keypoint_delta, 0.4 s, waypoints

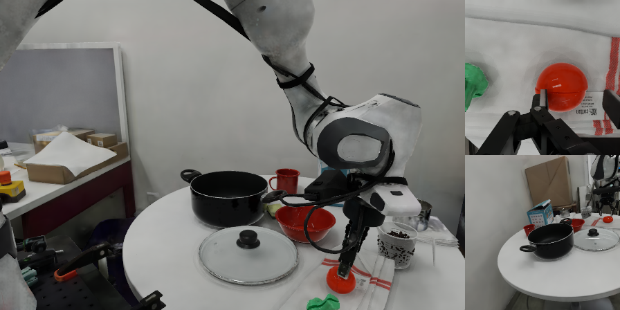R 233 379 540, -13 99 10, 53 -2 85, 61. Camera 440, 0 26 96, 100 0 0

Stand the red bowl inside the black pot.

R484451547535503510483498489
